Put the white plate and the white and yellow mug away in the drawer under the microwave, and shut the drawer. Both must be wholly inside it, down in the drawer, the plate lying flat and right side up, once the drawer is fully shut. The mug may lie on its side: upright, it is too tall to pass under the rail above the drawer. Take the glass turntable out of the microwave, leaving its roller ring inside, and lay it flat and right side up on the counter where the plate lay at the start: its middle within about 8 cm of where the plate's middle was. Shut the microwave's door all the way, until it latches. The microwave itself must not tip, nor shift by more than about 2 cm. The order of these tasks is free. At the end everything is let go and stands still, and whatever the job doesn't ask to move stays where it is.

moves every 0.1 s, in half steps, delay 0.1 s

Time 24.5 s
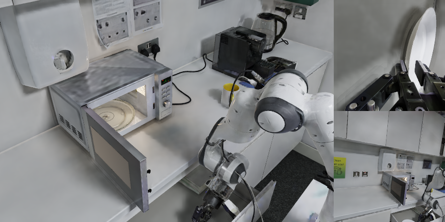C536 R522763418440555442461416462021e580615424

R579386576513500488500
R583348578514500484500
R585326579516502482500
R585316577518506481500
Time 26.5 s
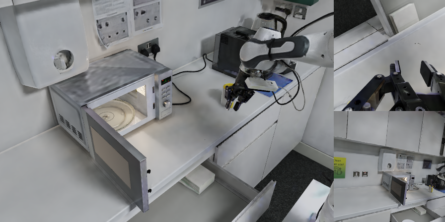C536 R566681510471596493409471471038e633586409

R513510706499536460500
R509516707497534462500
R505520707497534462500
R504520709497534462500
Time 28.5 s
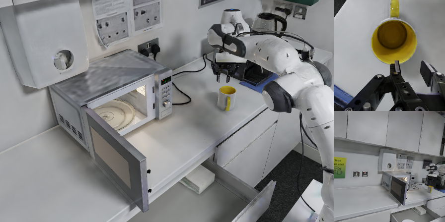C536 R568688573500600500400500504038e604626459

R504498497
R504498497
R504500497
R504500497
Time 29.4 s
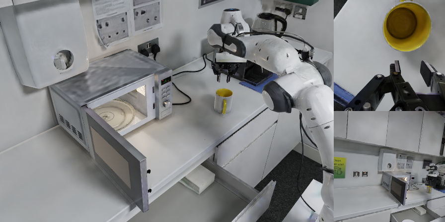C536 R569688573501600500400501504038e604626459

R466504458500536502500
R455504450500546502500
R457514447502546502500
R461524449503544504500
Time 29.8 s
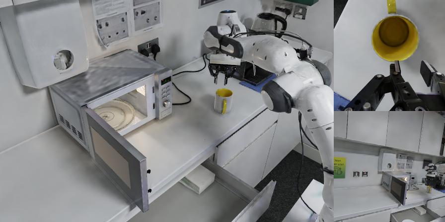C536 R565689570501600499402502518038e602624456

R477542465503530504500
R491556477501518504500
R502558488501510504500
R505556493503506504500
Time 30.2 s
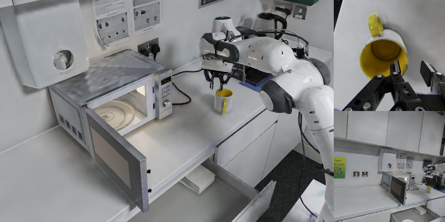C536 R560695564502600499406502535038e598620451

R499536496503504506500
R494518497503502506500
R492504497503502506462
R490498499503502506462
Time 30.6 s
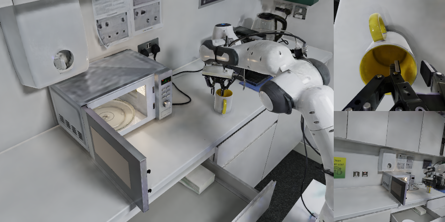C536 R561701563503600499407503536036e598620451

R490496499503502506465
R490496499503502506474
R492496497501502506483
R493498495501500504492
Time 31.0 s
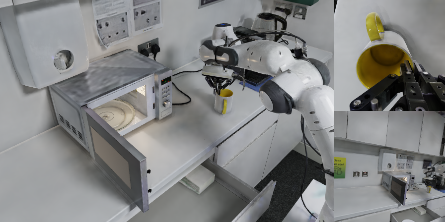C536 R561701564502600500407502537007e598620450

R496498497501500504494
R496498497500500502494
R496498499500500502494
hold
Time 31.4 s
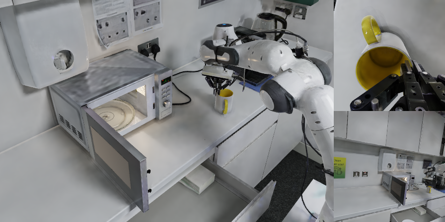C536 R560701563501600500407500538006e598619450

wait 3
R500480502
R500464500
R499438492
R498420484
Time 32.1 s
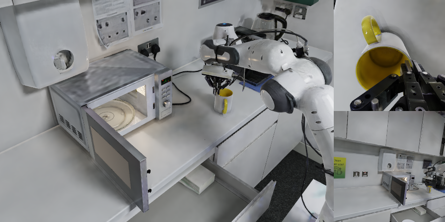C536 R560700563500600500407500537006e598618449

R499420478
R503426475
R508450481497500494494
R513472488497500492494
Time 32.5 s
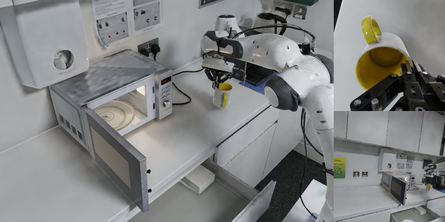C536 R558690561497600501407496537006e600614447

R516490496497500490494
R516496498499500490494
R516498500499500490494
R516496500499500490494
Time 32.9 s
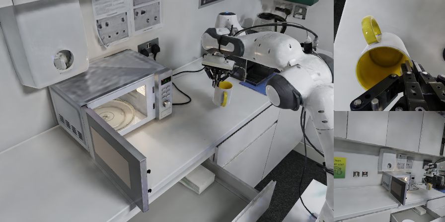C536 R557687560496600500407496537006e600613446

R512496500499502492494
R506494503
R503494506
R501496506
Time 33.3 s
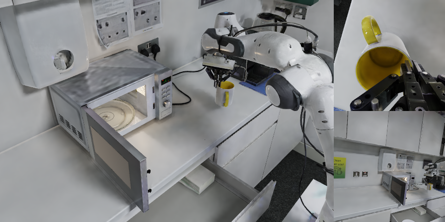C536 R559687559499600500407500537006e600613446

R501500506
R501504506
R501506506
R499506504
